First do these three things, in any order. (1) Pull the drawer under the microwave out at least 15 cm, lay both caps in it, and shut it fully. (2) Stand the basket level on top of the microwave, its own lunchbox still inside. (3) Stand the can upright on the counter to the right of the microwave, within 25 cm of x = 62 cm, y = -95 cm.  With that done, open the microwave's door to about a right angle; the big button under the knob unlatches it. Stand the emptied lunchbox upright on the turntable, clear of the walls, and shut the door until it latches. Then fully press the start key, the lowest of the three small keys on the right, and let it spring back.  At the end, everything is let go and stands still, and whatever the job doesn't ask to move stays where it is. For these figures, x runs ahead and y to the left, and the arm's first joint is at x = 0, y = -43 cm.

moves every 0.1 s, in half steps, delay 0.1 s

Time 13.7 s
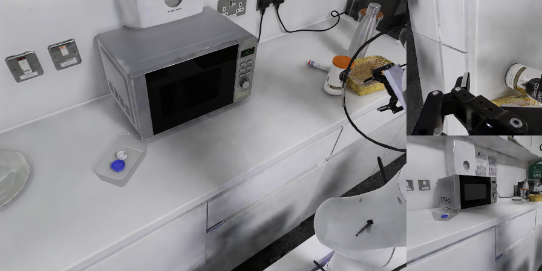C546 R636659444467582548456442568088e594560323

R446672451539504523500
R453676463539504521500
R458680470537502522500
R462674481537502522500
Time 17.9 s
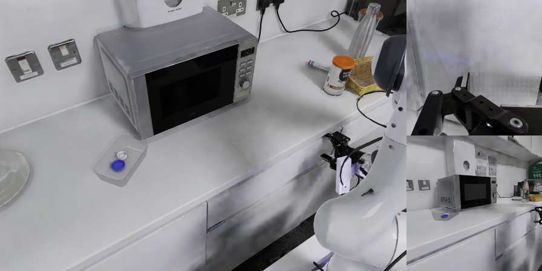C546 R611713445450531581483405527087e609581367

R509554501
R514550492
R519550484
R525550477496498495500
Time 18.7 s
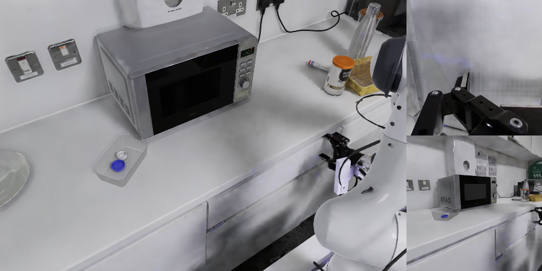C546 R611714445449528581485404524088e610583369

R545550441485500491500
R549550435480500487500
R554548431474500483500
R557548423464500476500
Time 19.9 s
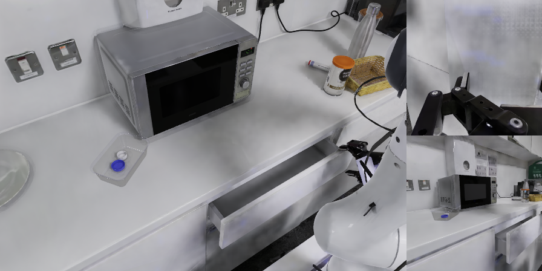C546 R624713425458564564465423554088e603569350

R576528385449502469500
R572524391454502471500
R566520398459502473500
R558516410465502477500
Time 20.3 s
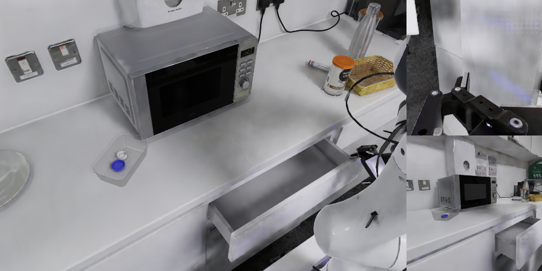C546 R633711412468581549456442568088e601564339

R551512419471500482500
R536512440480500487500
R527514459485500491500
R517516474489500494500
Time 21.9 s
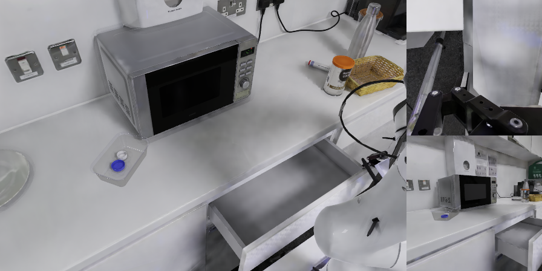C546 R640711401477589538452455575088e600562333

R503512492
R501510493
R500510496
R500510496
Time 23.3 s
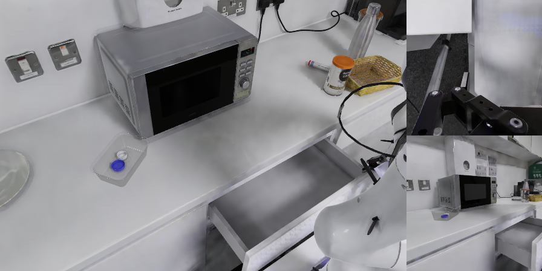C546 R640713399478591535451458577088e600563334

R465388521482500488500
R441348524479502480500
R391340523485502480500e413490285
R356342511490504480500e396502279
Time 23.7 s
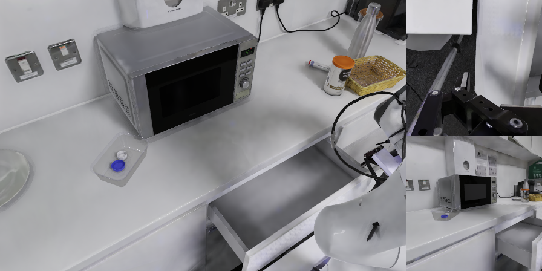C546 R639708400480595522446470579088e599561327

R334352496492504481500e389518284
R331368482493504483500
R341382474493502483500
R349392473491502484500
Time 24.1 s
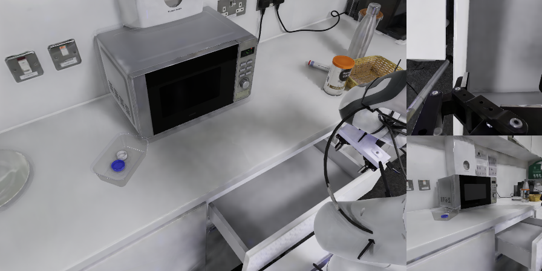C546 R612689403487598512441483579088e587561302

R348396477491502484500
R348400482491500484500
R343404486491500484500
R338408490492500486500
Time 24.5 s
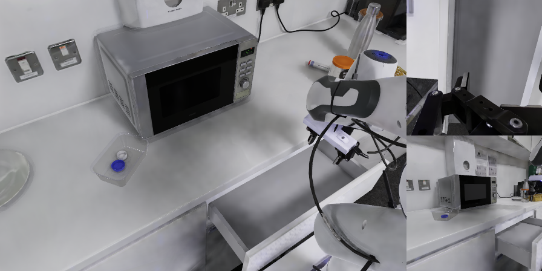C546 R591678400493600505438491578088e580565288

R329422494494498490492
R323432494495498493492
R318448494497496497486
R315462495497496499492
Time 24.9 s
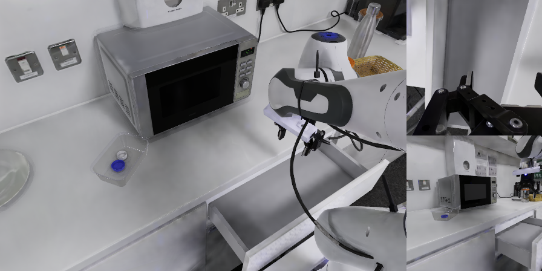C546 R564668398500600501434499575079e579567284

R313476496497494499485
R310484495496494502492
R306486496496494502485
R303488498497494503491
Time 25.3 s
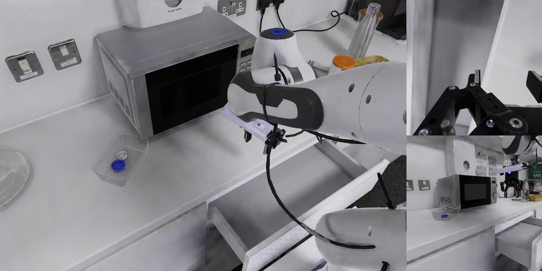C546 R538666397502600501429501571061e578565289

R300488501497494503484
R298488502498494505491
R299488504499492503485
R301490505499492503492
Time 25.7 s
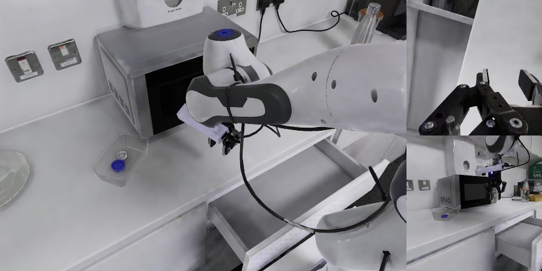C546 R511666395501600500425501566043e575562302

R299490506499492503486
R298490506497494503492
R297492509496498506491
R294494508494500507500
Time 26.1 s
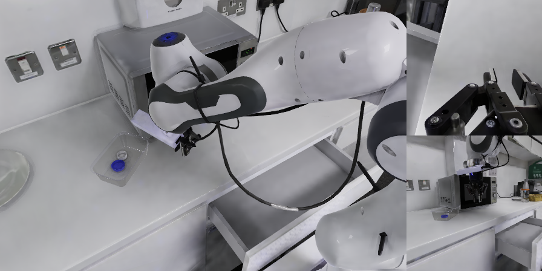C546 R484667394503600502420501560028e571562322

R297498505492504507500
R299500499491506504500
R329498498493508503500
R356494502494508500500
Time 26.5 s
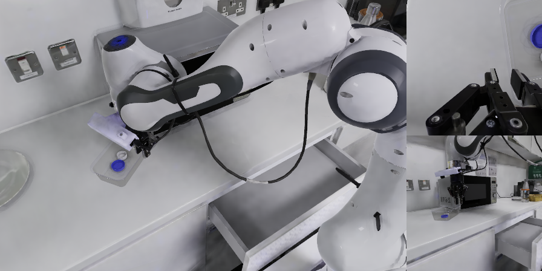C546 R460669394501600502419499558025e565569346

R407486505496508500500
R445474509498508501500
R471464509501508502500
R487458510504508500500
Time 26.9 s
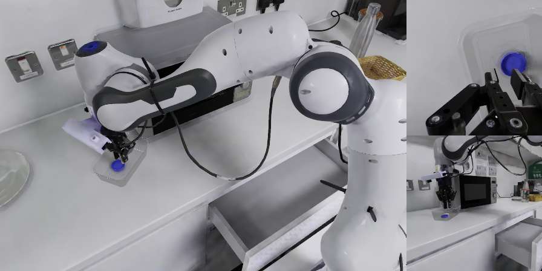C546 R444674393500600498419502558025e555580358

R491456506504506500500
R494456502506506500500
R496462500504506500500
R499474498
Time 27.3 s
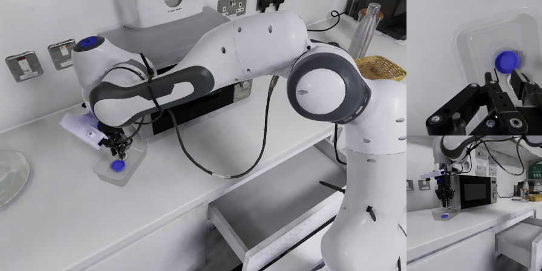C546 R442671394500600498420501560025e554580359

R504484498
R506494498
R506500500
R506502498
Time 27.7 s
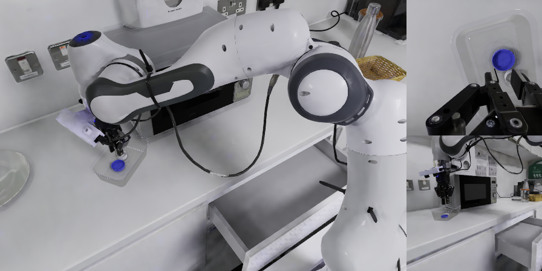C546 R442668394500600500421500561025e554580357

R506504498
R506504498
R506504498
R504502498
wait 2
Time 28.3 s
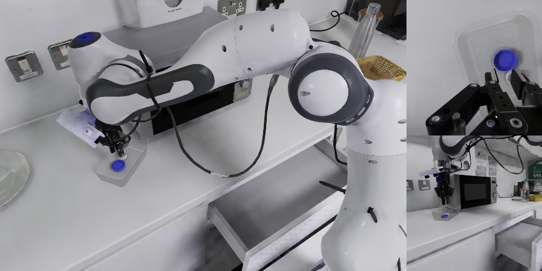C546 R442668394501600499421501561025e554579357

hold
hold
hold
hold
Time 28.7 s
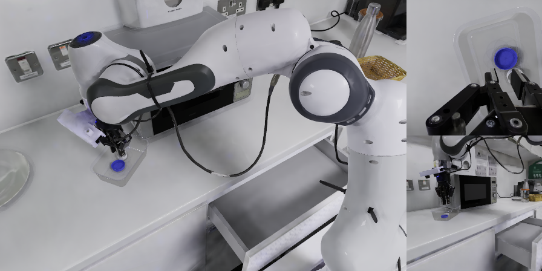C546 R443668394501600500421501561025e554579357

hold
hold
R497522499
R497544499
R500566500
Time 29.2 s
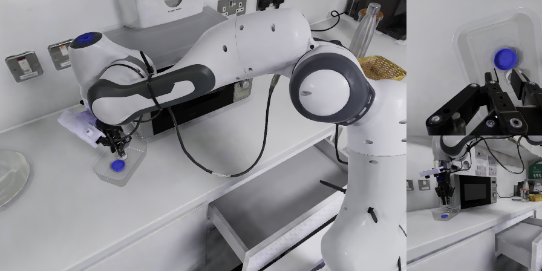C546 R442669394500600500421500561025e555579357

R499578503
R496576506
R492568507
R488554507
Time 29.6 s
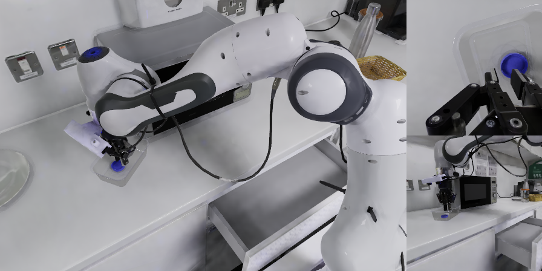C546 R444678394500600499421501561025e554580358

R487546505
R485542506
R484540504
R484532504
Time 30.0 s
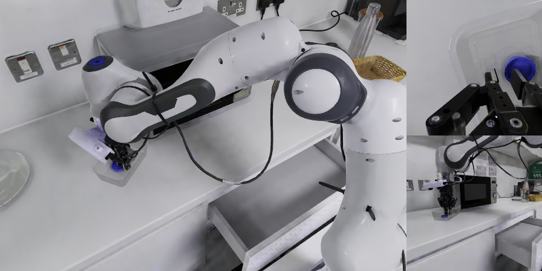C546 R444683394500600498421501562025e554581360

R484526504
R485518506
R485516506
R485516506504498498475
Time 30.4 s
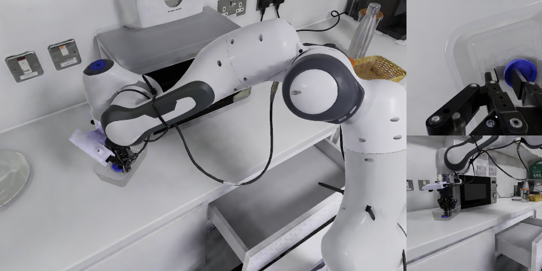C546 R444685394499600498421501562025e553582360

R485516506504498498475
R486514503502498499478
R490510502499500498488
R494510502
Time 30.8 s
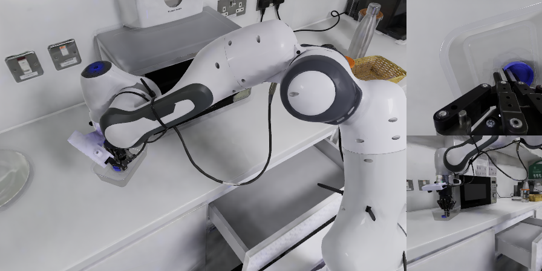C546 R443685394499600500421499561004e552583360

R496510502
R501510502
R504510500
R504510498
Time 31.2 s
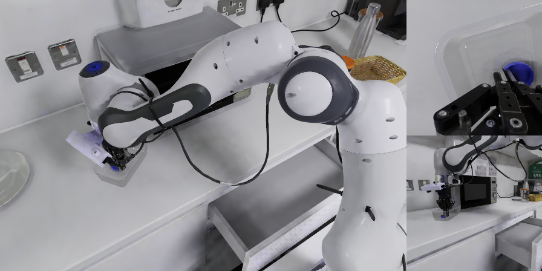C546 R442685394499600500421499561004e552583361

R504510498
R506510498
R506484498
R506458498
R506424498
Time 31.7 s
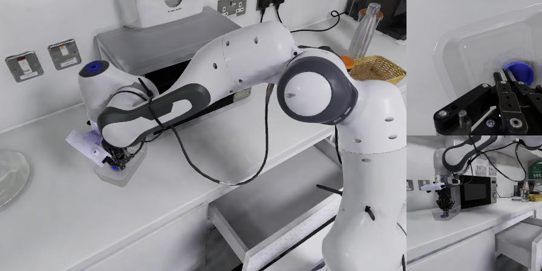C546 R442685395500600500421500561004e552583361

R504392498
R504378494
R506376489
R509406485
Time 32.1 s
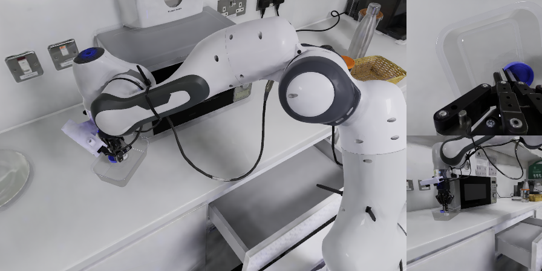C546 R441676396501600500422501563004e552582360

R511434485
R511458485
R512470487
R512470487
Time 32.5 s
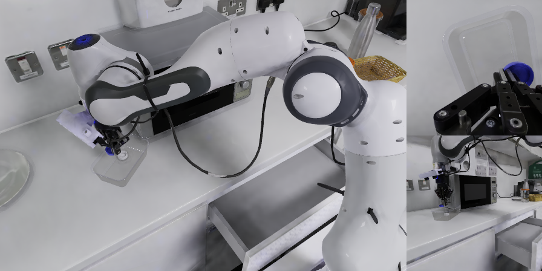C546 R441670396501600500422500563004e552581357

R512470487
R511472489
R510476494
R510486498
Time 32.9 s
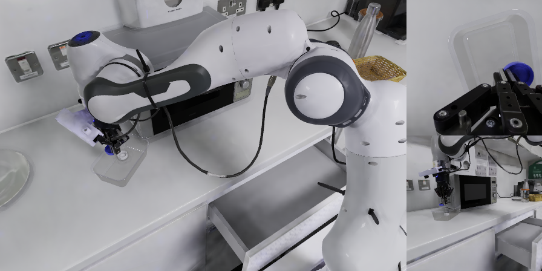C546 R441667395500600499421501561004e553580356

R508496499
R506506500
R504510500
R502508499
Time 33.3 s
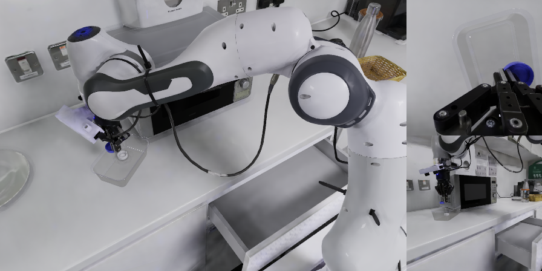C546 R442665394500600499421501561004e554578355

R497504499
R496500500
R494500500
R494500502
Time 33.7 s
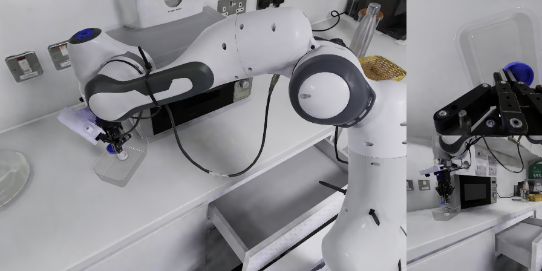C546 R443666394501600499421502561004e554578356

R494500502
R496500502
hold
hold
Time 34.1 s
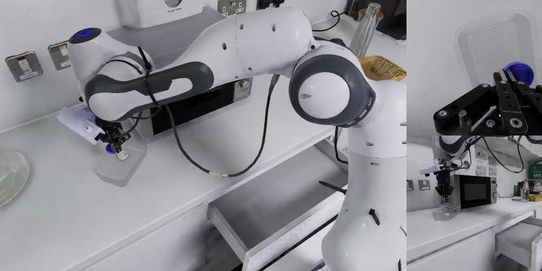C546 R442666394500600499421501561004e554578356

hold
R534496504
R568492503
R623484504
R664474505
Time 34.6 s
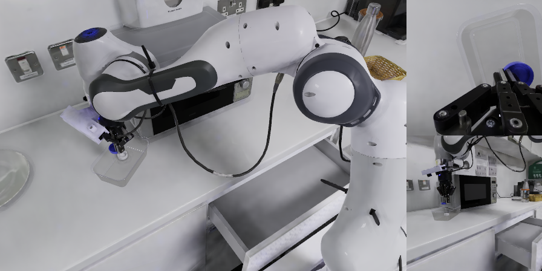C546 R444667394500600498421501561004e556577355

R694474504506498498496
R710478501509498496496
R715488497511500495496
R714492495513500495496
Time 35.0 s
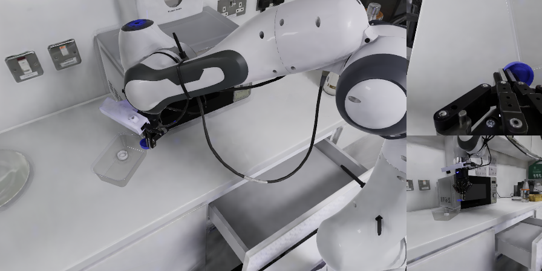C546 R470664396498600494421502561004e569566338

R713492498514500497496
R707490500512500497496
R701486501511498500496
R696486498509498501496
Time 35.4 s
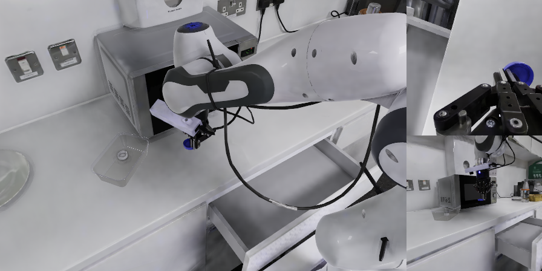C546 R497665397500600495421503562004e573561315

R688486495507496501496
R685488492507496501496
R681488489504494500496
R679488488
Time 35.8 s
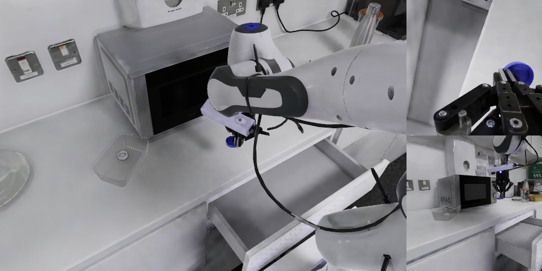C546 R531665399501600499422501563004e578563295

R679488490
R682488491
R678504493
R674522492499494498496
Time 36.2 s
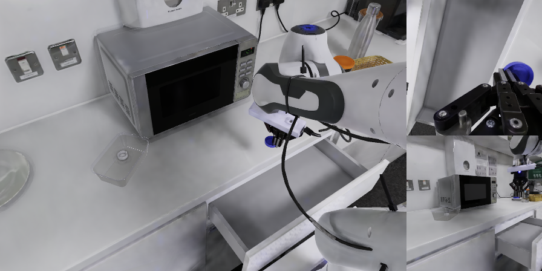C546 R559665399499600500422499563004e580566285

R638570494499494498496
R605612498499494498496
R559650502498494496496
R527674504497492497496
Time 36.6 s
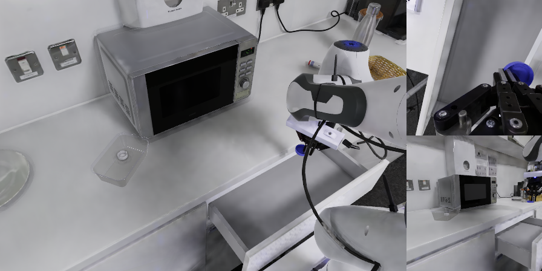C546 R579673398499600501423498563004e580567284

R507684508495492498496
R497690510493492499496
R490692513493492499496
R488694513492494501496
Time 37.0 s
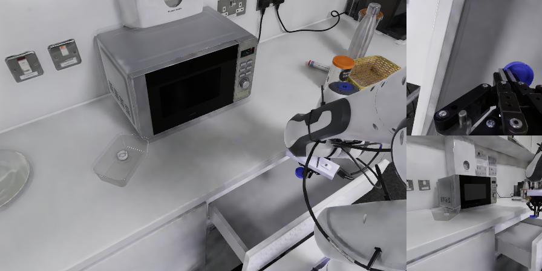C546 R584701396501600503422498563004e582561306

R487672516492496501496
R483652518491498504496
R480618521493498503496
R486592525495498504496
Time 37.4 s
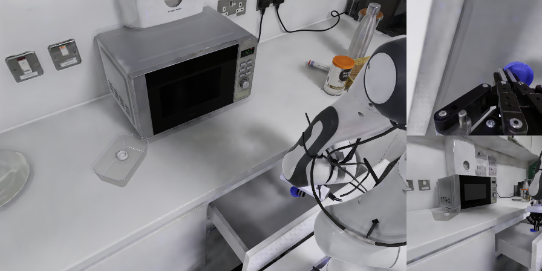C546 R584724395501600502421500561004e586562337

R487562527
R488538524
R487522522497498499518
R489514522497498499518
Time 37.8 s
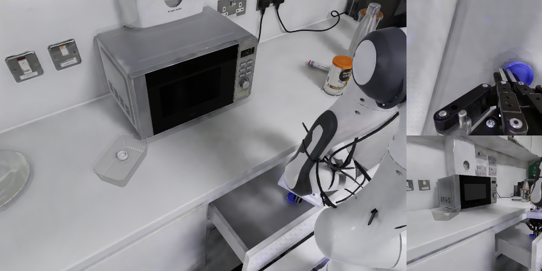C546 R584732396500600501421499562004e589567350

R490510519497498499517
R492510516497498499508
R492510512
R496510506
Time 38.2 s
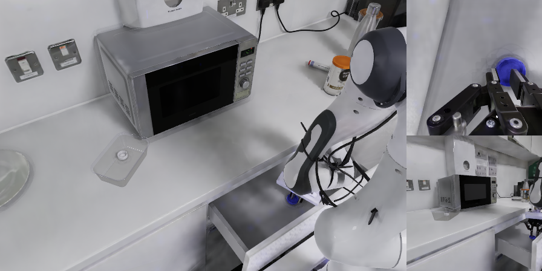C546 R583732398500600501421499561022e588568352

R499506503
hold
hold
hold
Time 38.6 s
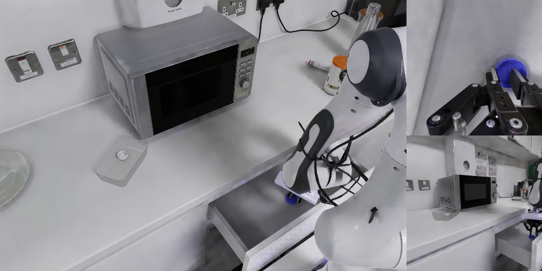C546 R582734398500600499421500561022e588569354

R501496497
R501496497
R501496497
R501496497
R501496497
R501496497
R501496497
R501496497
R501496497
R501496497
R501496497
R501496497
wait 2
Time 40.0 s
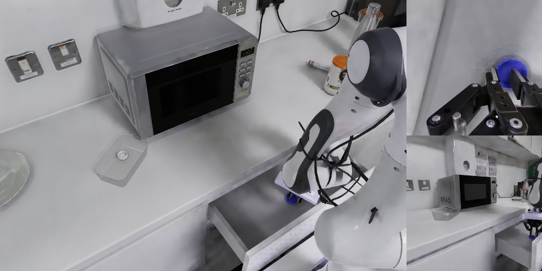C546 R582733398500600499421501561022e588569354

hold
hold
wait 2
R501468502
R501434502
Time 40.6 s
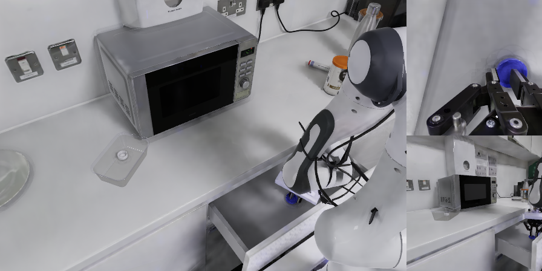C546 R582733398500600499421501561022e588568351

R501380502
R503338501
R500308496504490498500
R494296491507486497500
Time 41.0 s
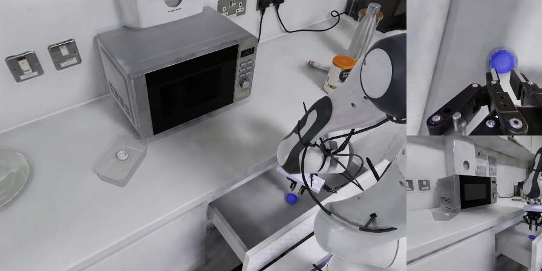C546 R582719399499600497422501562022e585563334

R473298487507470497500
R449306486508454499500
R419318487506440504500
R402324492505430507500
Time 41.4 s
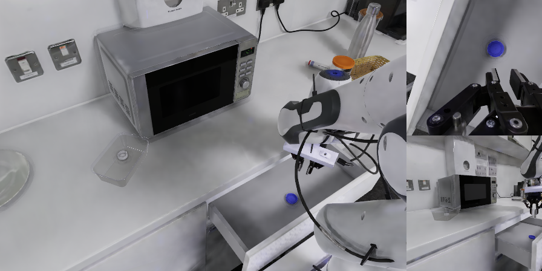C546 R581694398503600497416504554022e578562302

R379344495503424507500
R360362496501420508500
R337398497499422507500
R319428496499424507500
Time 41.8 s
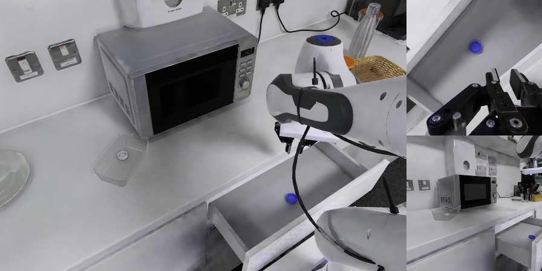C546 R565667396503600501402503517022e581568281

R305462497496428506505
R293486495493430505505
R287502496491434506506
R281510498490434506500
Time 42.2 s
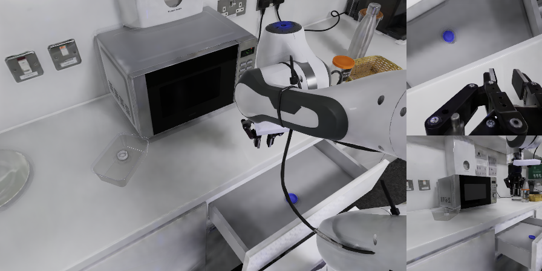C546 R544659394504600504401505487028e585568281

R276512502490436508500
R275514503489436509500
R273514504489434509505
R273514505490434506505
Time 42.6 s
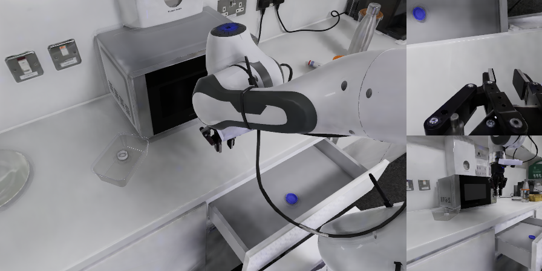C546 R514659391504600504411505455031e582563296

R271514504490434506505
R268516501490434506500
R267516499488436507500
R265518496486436508500
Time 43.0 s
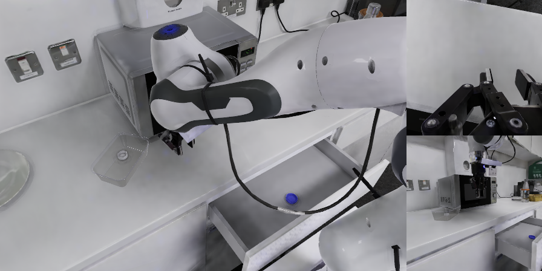C546 R487659390505600506429507430036e575561314

R275522505486442508500
R289526512483446507500
R321532533483458507505
R348538551483468505505
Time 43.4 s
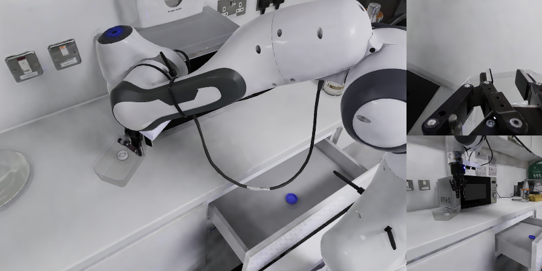C546 R460660391503600507451508413037e565566336

R384540564484478504500
R405542569486486503500
R423540566487490505500
R432538562489492505500
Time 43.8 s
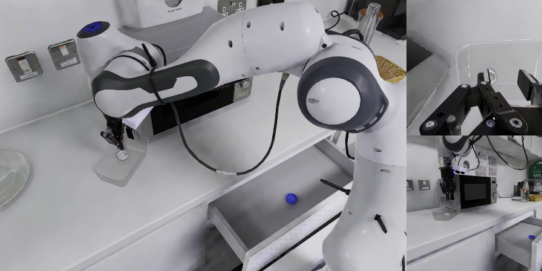C546 R448663399502600505459506409042e556574350

R444532538491492504500
R453524517491494504500
R461520501493494503500
R467516494493494503500
